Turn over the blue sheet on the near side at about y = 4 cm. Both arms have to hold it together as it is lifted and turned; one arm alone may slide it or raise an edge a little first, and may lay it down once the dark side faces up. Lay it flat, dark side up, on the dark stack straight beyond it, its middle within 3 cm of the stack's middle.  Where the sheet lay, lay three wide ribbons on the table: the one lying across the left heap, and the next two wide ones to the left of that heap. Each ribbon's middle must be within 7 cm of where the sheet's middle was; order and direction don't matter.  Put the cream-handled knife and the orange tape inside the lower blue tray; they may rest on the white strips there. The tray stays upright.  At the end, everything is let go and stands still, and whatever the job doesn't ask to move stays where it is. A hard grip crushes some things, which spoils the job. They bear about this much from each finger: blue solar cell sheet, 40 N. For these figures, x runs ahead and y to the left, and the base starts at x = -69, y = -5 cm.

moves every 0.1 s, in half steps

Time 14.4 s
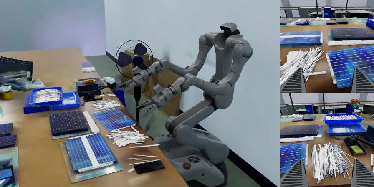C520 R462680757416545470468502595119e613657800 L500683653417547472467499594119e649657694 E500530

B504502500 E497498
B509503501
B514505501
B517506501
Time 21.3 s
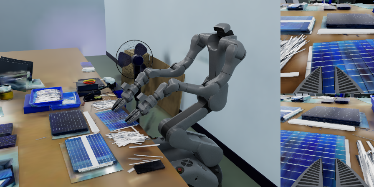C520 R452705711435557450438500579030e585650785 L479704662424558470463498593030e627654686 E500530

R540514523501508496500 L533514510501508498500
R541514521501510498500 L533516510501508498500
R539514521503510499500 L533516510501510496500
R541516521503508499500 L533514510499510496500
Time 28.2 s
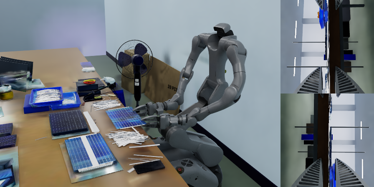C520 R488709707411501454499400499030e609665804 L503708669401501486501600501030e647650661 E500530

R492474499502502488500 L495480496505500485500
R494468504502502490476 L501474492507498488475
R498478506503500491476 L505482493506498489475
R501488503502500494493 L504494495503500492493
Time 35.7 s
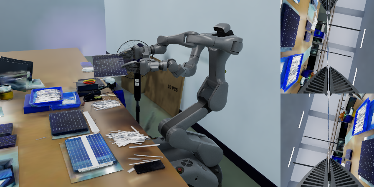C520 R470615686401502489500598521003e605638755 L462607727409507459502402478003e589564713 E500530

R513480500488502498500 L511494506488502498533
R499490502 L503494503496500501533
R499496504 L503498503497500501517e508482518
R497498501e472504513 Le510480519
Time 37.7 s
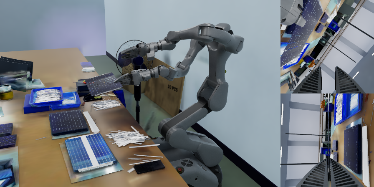C520 R457644689404519479517598510003e593644768 L470600704404519479497421438034e604548667 E500530

R500554528499500496500e499524532 L519514447519496501500
R503558533498500495500e503530539 L528522440523494500500
R500548536 L525522448518494498500
R503546533497500497500 L527526448517492500500
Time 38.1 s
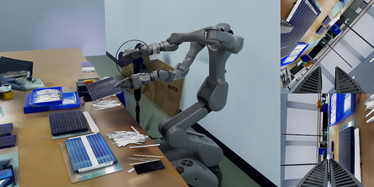C520 R457652694405521478519598510003e593648773 L474602695404520479500429430034e609550658 E500530

R504552536 L533532444521490501500
R503552537 L532538446520490499500
R506552536499500497500 L533538444518488498500
R505554538 L537540439520486499500
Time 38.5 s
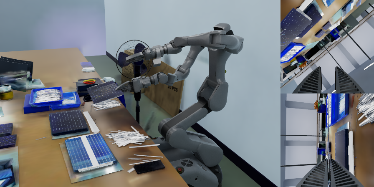C520 R458660700405521477519598508003e596653779 L479605685405521476507439421034e615554650 E500530

R506554536498498499500 L534540447520488499500
R506554536 L535540445520488499500
R505554538 L536540443520488499500
R505550534 L534540448518490498500
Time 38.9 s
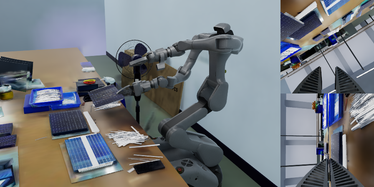C520 R459671707405520475519598508003e600658785 L486610673407523471515451414034e622559642 E500530

R503532522 L524532468512494496500
R502514511 L520528475510494497500
R500504506e512502496 L519526477511494498500
R501504504e510502495 L519528477511494498500
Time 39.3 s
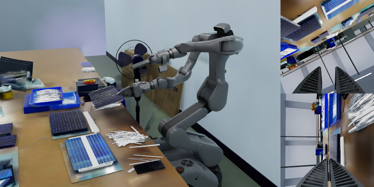C520 R458673709405520476519598508003e601658786 L489612667408524468519457412034e626562639 E500530

R505506498 L518526481510496497500
R504506501 L514524484508496496500
R504506501 L512522490505498498500
R502504501 L511522493505498498500
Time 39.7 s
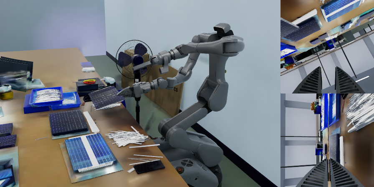C520 R459674709405520476519598508003e602659786 L491614664409525467521460411034e628563638 E500530

L512522491505498498500e504494499
L512520491507498498500
L508508495507498498500
L505510498
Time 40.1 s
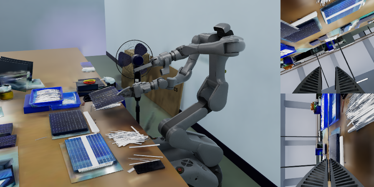C520 R459674709405520476519598508003e602659786 L493616661409526466523462410034e630563637 E500530

L503510503
L503510503
L503510503
L503512503
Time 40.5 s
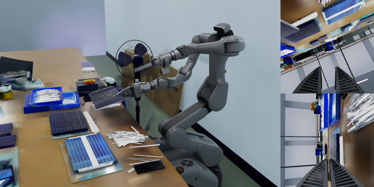C520 R459674709405521476519598508003e602659786 L493616661410527466522463410034e630563637 E500530

L503508503
L501504503
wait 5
B506502501
B510504500
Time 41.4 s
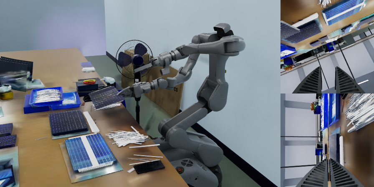C520 R459674709405521476519598508003e601659786 L493617661410528467522463410034e630562637 E500530

B515505500
B518507500
B520507500
B520508500
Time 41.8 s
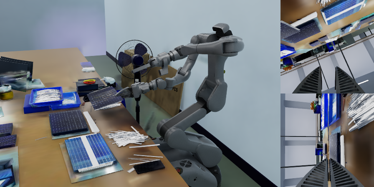C520 R456674706405521476519598508003e599659783 L490617659410528467522463410034e627562635 E500530

B520508500
B520508501
B520508501
B521508500
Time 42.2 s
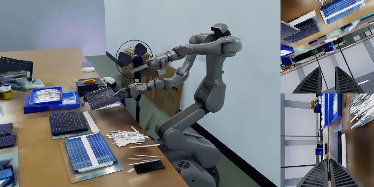C520 R452674703405521476519598508003e595659780 L486617656410528467522463410034e623562631 E500530

B521508500
B521508501
B521508501
B520507500
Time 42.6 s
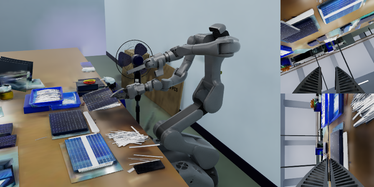C520 R448674700405521476519598508003e591659777 L482617652410528467522463410034e619562628 E500530

B520507500
B520507500
B520508500
B521508500
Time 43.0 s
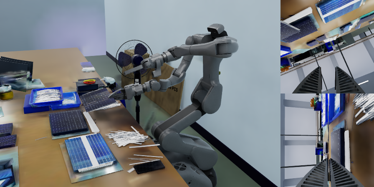C520 R444674697405521476519598508003e587659774 L478617649410528467522463410034e615562625 E500530

B521508501
B521508501
B521508500
B520508500
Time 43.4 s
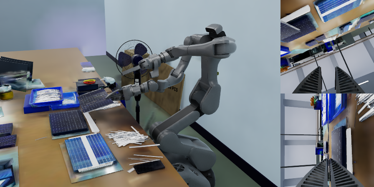C520 R440674694405521476519598508003e583659771 L474617646410528467522463410034e611562622 E500530

B520508500
B520508500
B520507501
B521507500
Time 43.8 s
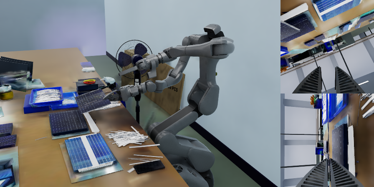C520 R436674690405521476519598508003e579659767 L470617643410528467522463410034e607562619 E500530

B521507500
B521508501
B521508500
B520508500
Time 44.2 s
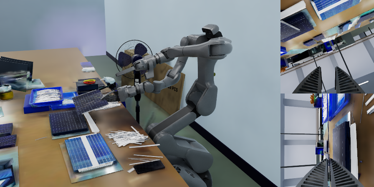C520 R433674688405521476519598508003e575659765 L467617640410528467522463410034e604562616 E500530

B520508500
B520508501
B520508501
B520508500
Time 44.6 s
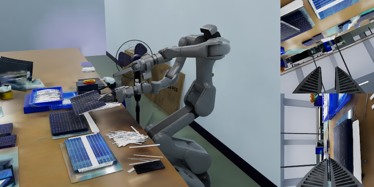C520 R428674684405521476519598508003e571659761 L463617637410528466522463410034e600562612 E500530

B521508500
B521508500
B521508500
B521507500
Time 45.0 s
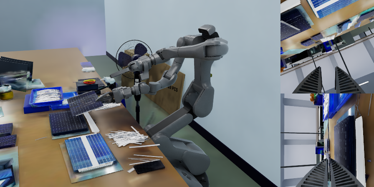C520 R425674681405521476519598508003e568659758 L459617634410528466522463410034e596562610 E500530

B520507500
B520507501
B520508501
B520508500
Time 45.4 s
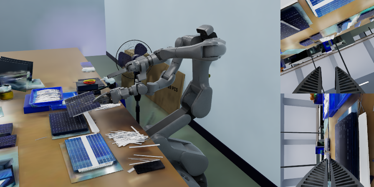C520 R421674677405521475519598508003e563659755 L455617630410528466522463410034e592562606 E500530

B521508500
B521508500
B521508500
B521508501
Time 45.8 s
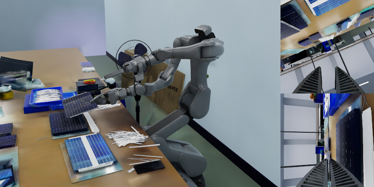C520 R417674674405521475519598508003e559659752 L451617627410528466522463410034e588562603 E500530

B520508500
B520508500
B520508501
B520507500
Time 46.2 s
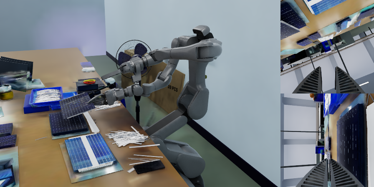C520 R413674671405521475519598508003e555659748 L447617624410528466522463410034e584562600 E500530

B520507500
B521507500
B521508500
B521508501
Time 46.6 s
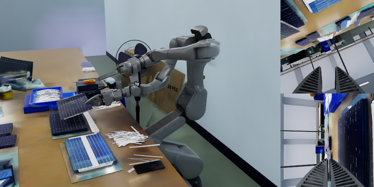C520 R409674668405521475519598508003e551659745 L443617621410528466522463410034e580562597 E500530

B521508501
B520508500
B520508500
B520508500
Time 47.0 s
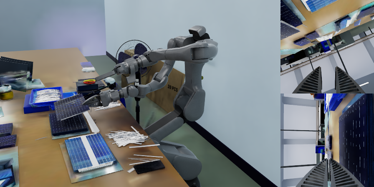C520 R405674665405521475519598508003e548659742 L440617618410528466523463410034e577562594 E500530

B520508501
B521508500
B521507500
B521507501
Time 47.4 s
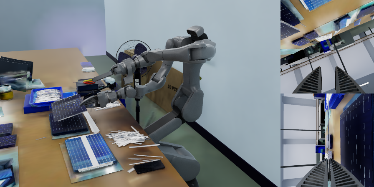C520 R401674661405521475519598508003e544659739 L435617614410528466523463410034e573562590 E500530

B516506500
B511504500
B507503500
hold
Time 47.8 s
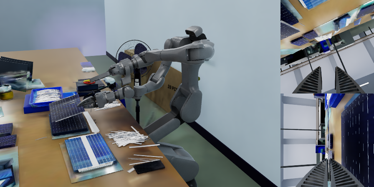C520 R399674659405521475519598508003e541659737 L433617612410528466523463410034e570562588 E500530

hold
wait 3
R501526498498498499500
R502554494
R504570495
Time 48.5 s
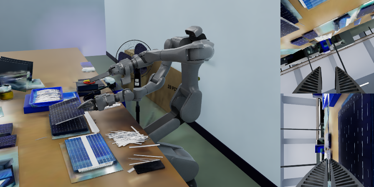C520 R398681659405520475519598507003e542659736 L433617612410528466523463410034e570562588 E500530

R505568493499496497500
R502552494
R501536498
R501522498
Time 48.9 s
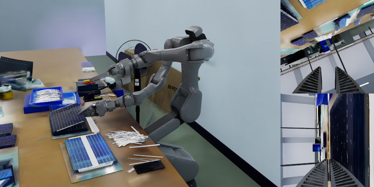C520 R399689658406521473519598507003e543658734 L433617612410528466523463410034e570562588 E500530

R501514498
R501508498500500500517
R499506497500500500517
R499512497505500487509
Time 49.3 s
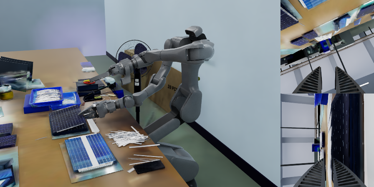C520 R399694658407524474522597508017e543658734 L433617612410528466523463410034e570562588 E500530

R498516499510500474500
R494500500510500472500
R493500502510500474500e470484489
R511496506508500484500e492496499
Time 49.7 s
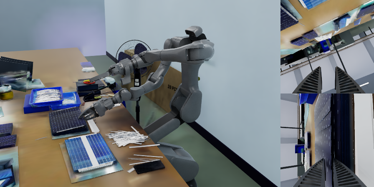C520 R400697659413544477542590515018e539657734 L433617612410528466523463410034e570562588 E500530

R531496507504498489500
R541496515
R539498521
R537502516
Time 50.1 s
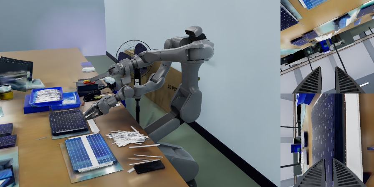C520 R407697661415548476545588517018e542659738 L433617612410528466523463410034e570562588 E500530

R529502513
R529484513497500509500
R531466514494500517500
R522482510498500510500
